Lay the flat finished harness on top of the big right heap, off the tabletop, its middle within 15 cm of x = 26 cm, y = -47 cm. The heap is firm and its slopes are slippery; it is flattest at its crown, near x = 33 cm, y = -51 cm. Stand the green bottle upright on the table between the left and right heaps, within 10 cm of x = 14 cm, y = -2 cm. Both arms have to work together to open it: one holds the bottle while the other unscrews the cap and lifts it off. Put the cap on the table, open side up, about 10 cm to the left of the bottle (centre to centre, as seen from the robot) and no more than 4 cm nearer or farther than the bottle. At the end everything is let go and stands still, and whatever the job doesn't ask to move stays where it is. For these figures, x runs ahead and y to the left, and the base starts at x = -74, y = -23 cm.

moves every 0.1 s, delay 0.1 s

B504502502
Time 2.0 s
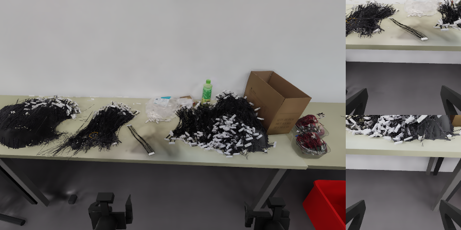C537 R578659325502539592600499498089e569645167 L451651327498532595600501501087e457645168 E500538

R501501498 B509505502
B513508502
B516510503
B517511503
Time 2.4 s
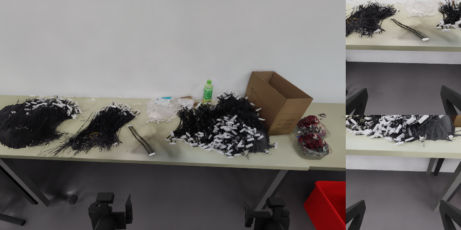C537 R579659327502539592600499499089e571645169 L451651328498532595600501502087e458645169 E500538

B517511503
B517511503
B517511502
B517511502
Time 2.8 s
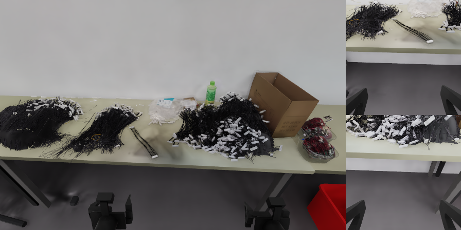C538 R581664326502539592600499498089e572651167 L453656328498532595600501501087e459650168 E500538

B517511502
B517511503
B517511503
B517511503
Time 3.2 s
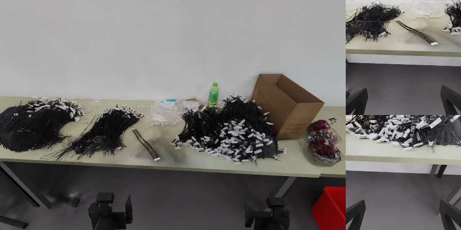C538 R576660326503539592600499497089e567646168 L449652328499532595600501501087e454646169 E500538

B517511502
B517511502
B517511503
B517511503
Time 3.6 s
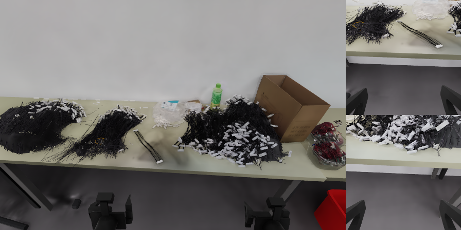C537 R577660328502539592600499499089e569646169 L450652329498532595600501502087e457646169 E500538

B517511503
B517511503
B517511502
B517511502
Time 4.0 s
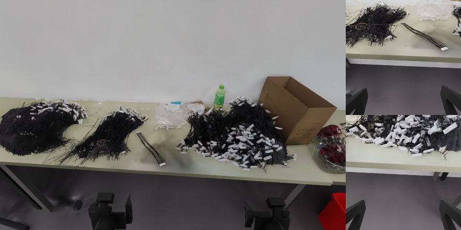C537 R576661326503539592600499497089e566648167 L449654328499532595600501501087e454648169 E500538

B517511503
B517511503
B517511503
B517511502
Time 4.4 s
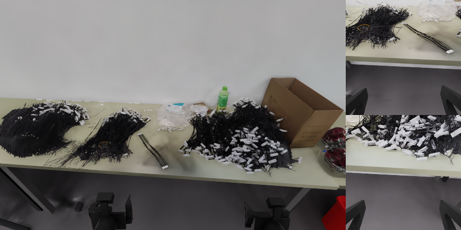C537 R576660328503539592600499497089e566646169 L448652330499532595600501501087e453646171 E500538

B517511502
B517511503
B517511503
B517511503
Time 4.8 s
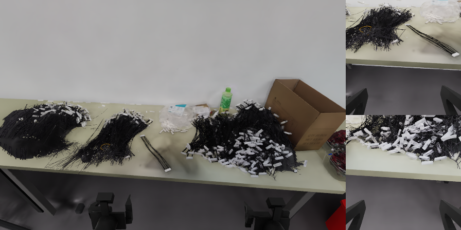C538 R576660326502539592600499498089e567647168 L449653329499532595600501501087e454647169 E500538

B517511503
B517511502
B517511502
B517511502
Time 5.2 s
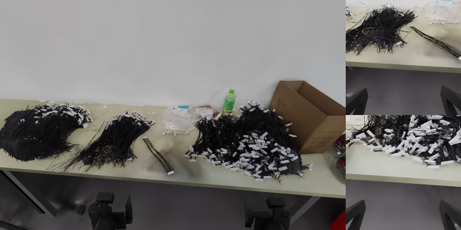C537 R576658327503539592600499497089e566645168 L448651330499532595600501501087e453645170 E500538

B517511503
B517511503
B517511503
B517511503
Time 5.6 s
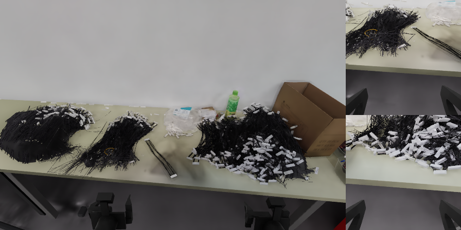C538 R577661326503539592600499497089e567647168 L450653328499532595600501501087e455647169 E500538

B517511502
B517511502
B517511502
B517511503
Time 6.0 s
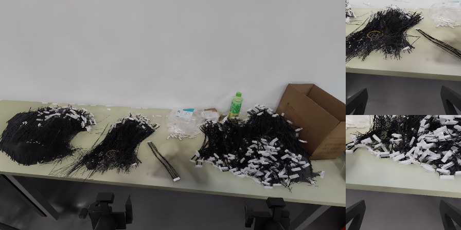C538 R576663325503539592600499497089e566649166 L449655328499532595600501500087e453649168 E500538

B517511503
B517511503
B517511503
B517511502
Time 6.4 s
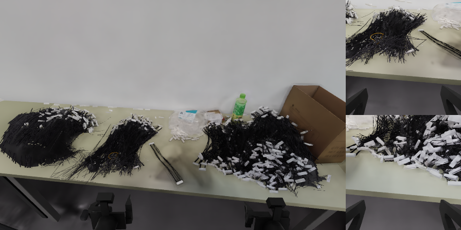C538 R577663325502539592600499498089e568649167 L450655328498532595600501501087e455649168 E500538

B517511502
B517511502
B517511503
B517511503
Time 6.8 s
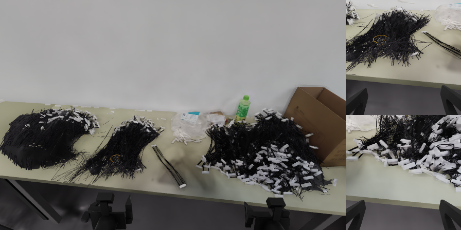C537 R578658325502539592600499498089e570644167 L451650327498532595600501502087e457644167 E500538

B517511503
B517511503
B517511502
B517511502
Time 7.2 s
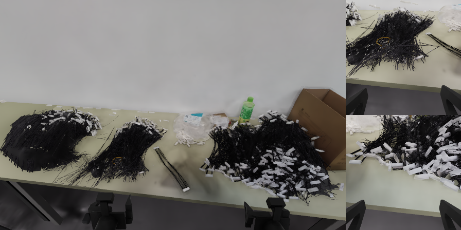C538 R576661326502539592600499498089e567647167 L449653328498532595600501501087e454647168 E500538

B517511503
B517511503
B517511503
B518511503
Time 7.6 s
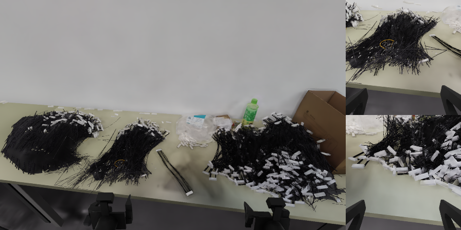C537 R578657326503539592600499497089e568644167 L451650328499532595600501501087e456644168 E500538

B518511502
B518511502
B517511502
B517511503
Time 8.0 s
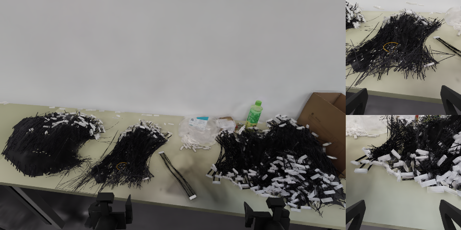C538 R577659325503539592600499497089e567645167 L450651328499532595600501501087e455645168 E500538

B517510503
B517510503
B517511503
B517511503
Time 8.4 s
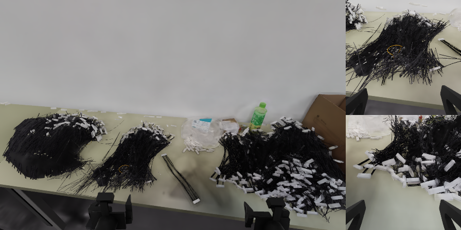C538 R574661325502539592600499498089e565647167 L446653327498532595600501501087e452647167 E500538

B517511502
B517511502
B517511502
B517511503
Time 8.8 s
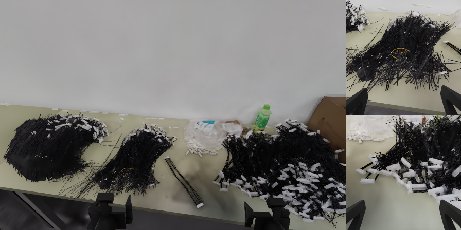C538 R577661326502539592600499498089e569647168 L450653327498532595600501502087e456647168 E500538

B517511503
B517511503
B517511503
B517511503
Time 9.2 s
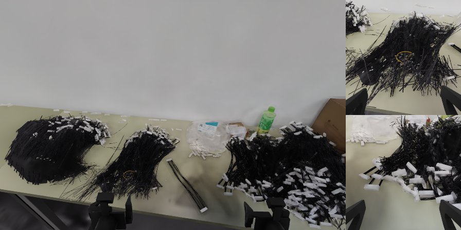C538 R578660326502539592600499499089e570646167 L451652327498532595600501502087e458646167 E500538

B517511503
B517511502
B517511502
B517511502
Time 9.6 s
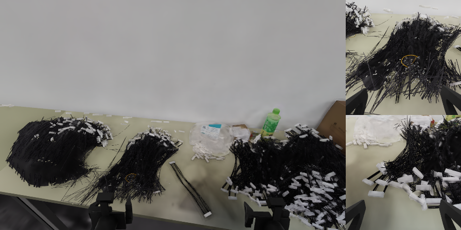C537 R577664331502539592600499498089e568650172 L450656333498532595600501501087e456650173 E500538

B517511503
B517510503
B517510503
B517510503
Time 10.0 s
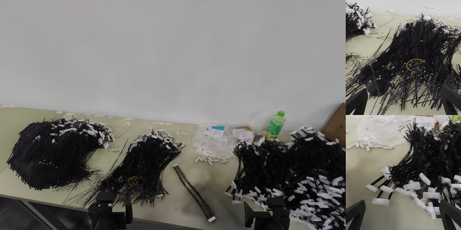C538 R576661327501539592600499499089e569647169 L449653328497532595600501502087e456647169 E500538

B517511502
B513508501
B509506501
B505503501
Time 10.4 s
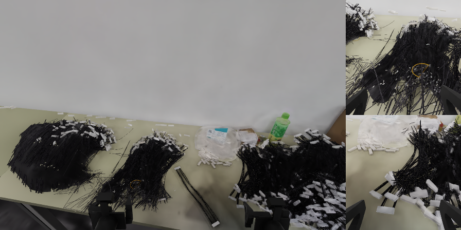C537 R576660325503539592600499498089e566646166 L448652327499532595600501501087e454646167 E500538

hold
hold
hold
R485501502497495499476
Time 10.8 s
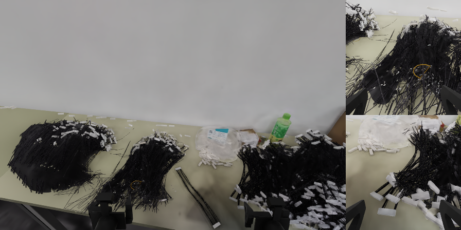C538 R574661321502539592600499498089e566647163 L447653323498532595600501501087e453647163 E500538

R469502504495490499476
R470500505495489499489
R474496508496490498500
R471497507495489497500
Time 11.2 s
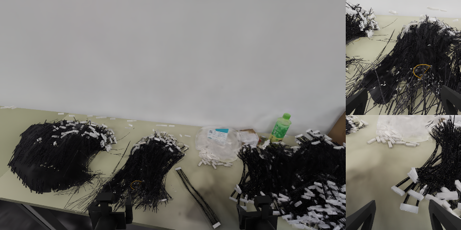C538 R564663321491547588599498511064e570648165 L447653323498532595600501501087e453647163 E500538

R472498506496490498500
R473498507496490499500
R471499507495489498500
R473497507496490498500
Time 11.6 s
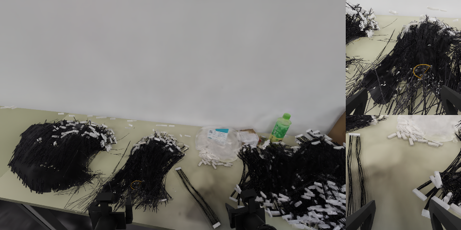C538 R552663322480552583597499524064e575650170 L447653323498532595600501501087e453647163 E500538

R474498507496491498500
R475500506495491498500
R473500506496490498500
R486497506499495499500
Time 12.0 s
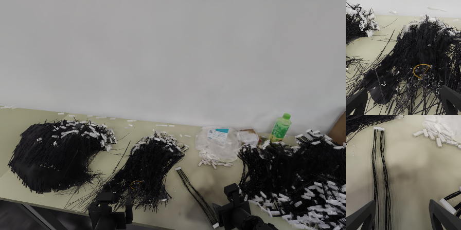C538 R540663324470558575593499538064e579652178 L447653323498532595600501501087e453647163 E500538

R491499505499496499500
R489501503497495499500
R487502502497495499500
R491497505499497499500
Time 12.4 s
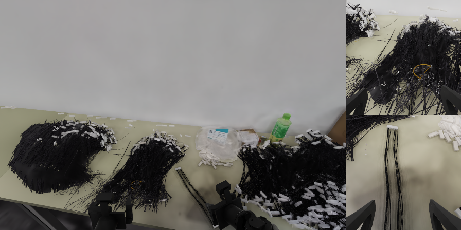C538 R534664325464561570589500545064e582653184 L447653323498532595600501501087e453647163 E500538

R492498503499497499500
R492500502499497499500
R493500502499497499500
R493500502498497499500
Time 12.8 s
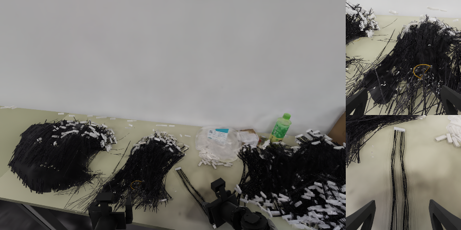C538 R531663326462563568587500548064e583653188 L447653323498532595600501501087e453647163 E500538

R493499502498497499500
R497499503
R500499502
hold
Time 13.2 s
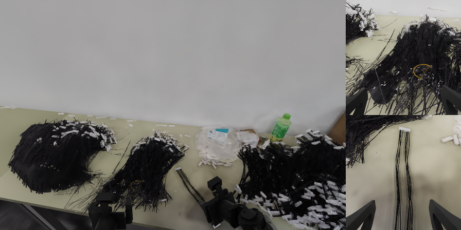C538 R529663326461564566586500551064e583654191 L447653323498532595600501501087e453647163 E500538

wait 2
R495511509500500500491
R489521518500500500491
R489521520501500500495
R488517520
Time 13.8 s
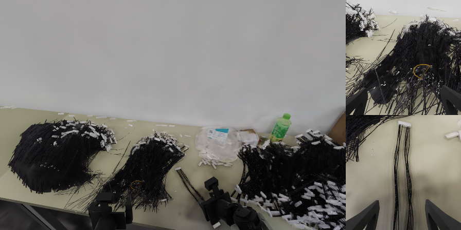C538 R527670330461565565586500551055e582654193 L447653323498532595600501501087e453647163 E500538

R490516519
R490516518500499500500
R493509512
R495506511
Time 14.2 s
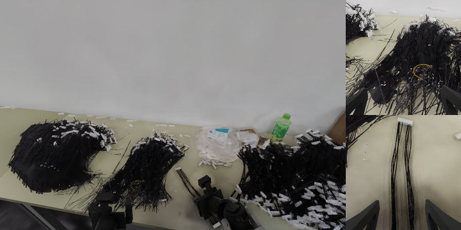C538 R523678337461565565586500552055e579655199 L447653323498532595600501501087e453647163 E500538

R494506509
R494507509
R495503505
R496501505
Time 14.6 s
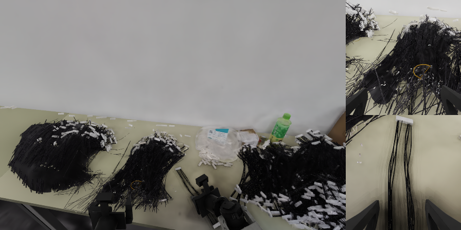C538 R522680339461565565585500552055e578656201 L447653323498532595600501501087e453647163 E500538

R496502505
R496503506
R496503506
R496505505
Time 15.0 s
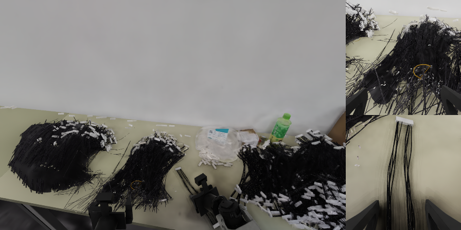C538 R521681341460564565585500552055e577656203 L447653323498532595600501501087e453647163 E500538

R496505503
R497505501500500500460
R498505500500500500460
R502504500500501499460
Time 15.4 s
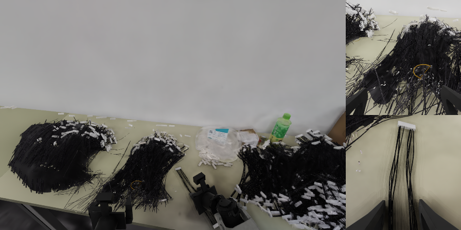C538 R519681342459563566585500553030e576656204 L447653323498532595600501501087e453647163 E500538

R503504500499501499471
R503504500499501499471
R503504500499501499471
R503504500
R502503500
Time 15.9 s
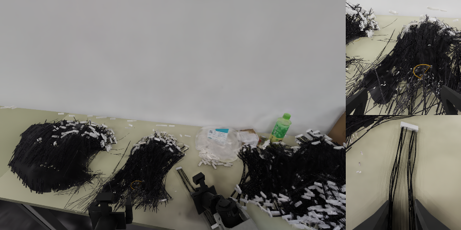C538 R519681342459563566585500553030e576656204 L447653323498532595600501501087e453647163 E500538

R502503500
R502503500
R502502500
R501502500
R500502499
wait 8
R504479502501502501490
R508457505503503502490
R514442509506503504490
R514435510508502505490
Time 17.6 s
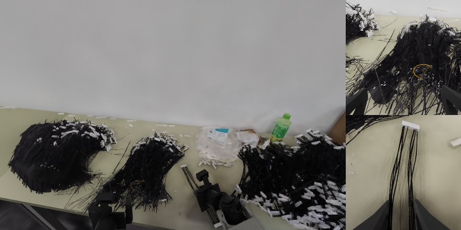C538 R524675343463564568588499548029e576656204 L447653323498532595600501501087e453647163 E500538

R527448509505505503490
R537456510504507502490
R543464510503507502490
R544469509503507502490
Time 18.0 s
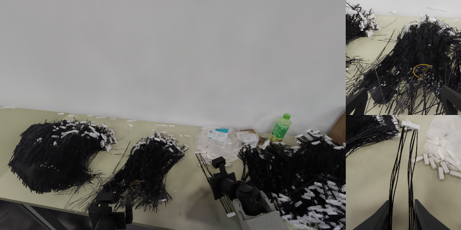C538 R541658347471561574593499537029e579656205 L447653323498532595600501501087e453647163 E500538

R545471509503507502490
R544471509503507502490
R546471508502507500490e587478515
R554469509501507500490e587474516
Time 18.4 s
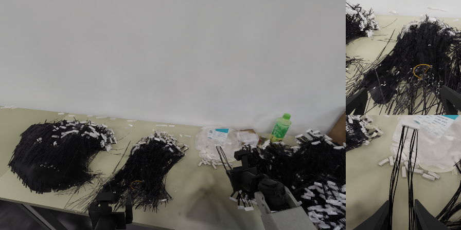C538 R556653350477560577596501528029e586654207 L447653323498532595600501501087e453647163 E500538

R568464512502509499490e580472515
R575462514502511499490e571472513
R576461514503511499490e562473512
R570462513503510500490e550475510
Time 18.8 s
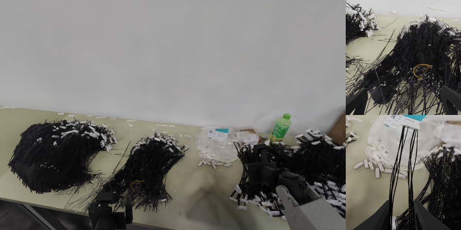C538 R577647353486561578599501517029e607648210 L447653323498532595600501501087e453647163 E500538

R560466512503509500490e538479508
R549471511503507500490
R541475510503506501490
R542477509502506502490e523484506
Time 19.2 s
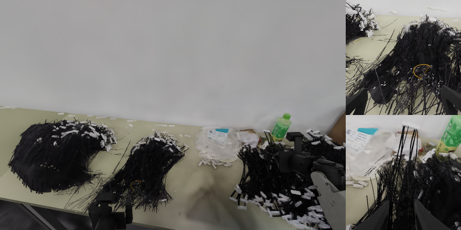C538 R606636357500560580600499500029e623639213 L447653323498532595600501501087e453647163 E500538

R544479509502507501490e528480506
R550477511503507499490
R549479512501506500490
R546484511499504502490
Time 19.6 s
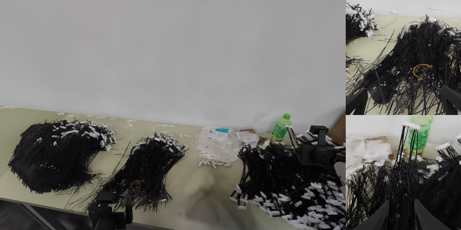C538 R629631360511561579599498488029e632632215 L447653323498532595600501501087e453647163 E500538

R546487511499503502490e535468506
R548489510499503501490e540462504
R555488511499504500490e537462505
R557489512499504500490
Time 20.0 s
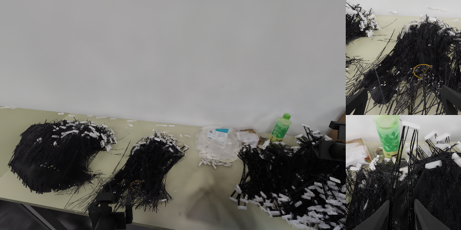C538 R650632363514566574598500482029e642623218 L447653323498532595600501501087e453647163 E500538

R551492515499504500490
R546495517499503501490e524466514
R537508524499501502490e523464519
R538513530499499501490e518466527
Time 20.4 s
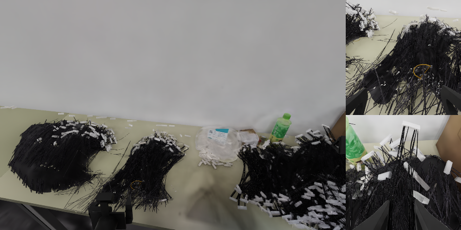C538 R667635367517569570597499477029e649614222 L447653323499532595600501501087e453647163 E500538

R528500523
R511486516504500500490e504490511
R494487510504498501490
R490492506503498501490
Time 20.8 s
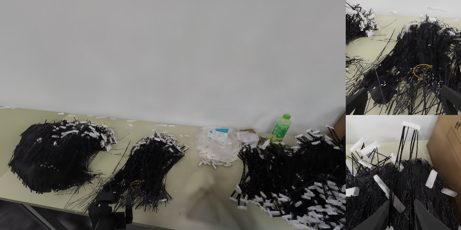C538 R679638372519571568597498475029e653607228 L447653323498532595600501501087e453647163 E500538

R490494505502498501490
R490494505502498501490
R490495504502498501490
R493495503
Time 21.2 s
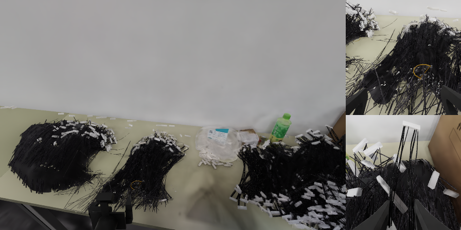C538 R677638372518571569597498476029e653606228 L447653323498532595600501501087e453647163 E500538

R496497502
R498498501
R499498501
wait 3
R498504504
R496508507
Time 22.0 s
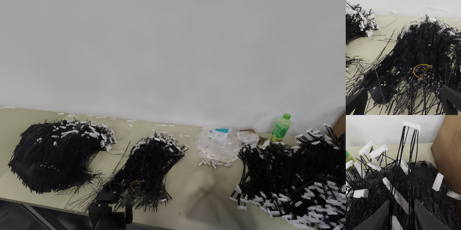C538 R676637374517570570597499477029e653606228 L447653323498532595600501501087e453647163 E500538

R496508508
R497509507e504492505
R498507505e507488503
R503503502
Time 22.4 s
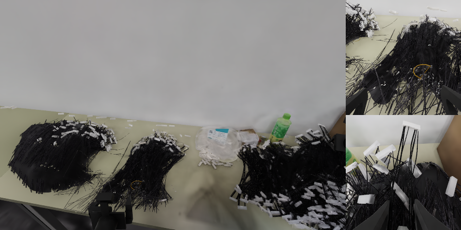C538 R671643376514571569598501479029e653606230 L447653323498532595600501501087e453647163 E500538

R509497502
R504503501
R501508500e505492499
R501507499500501500522e505492499
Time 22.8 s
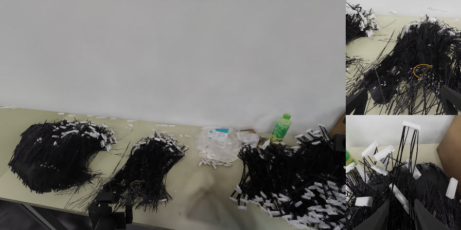C538 R673642377516569570597500478029e654604231 L447653323499532595600501501087e453647163 E500538

R504500499500501500522
R503499499500500500519
R501503498
R501503498
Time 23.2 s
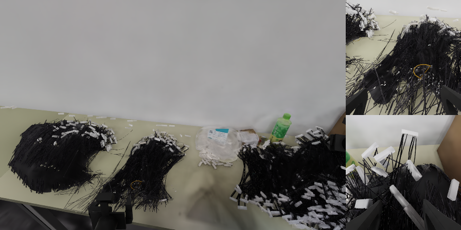C538 R674641378516568571597500477049e655602231 L447653323498532595600501501087e453647163 E500538

R501503498
R501503498
R501502499
hold
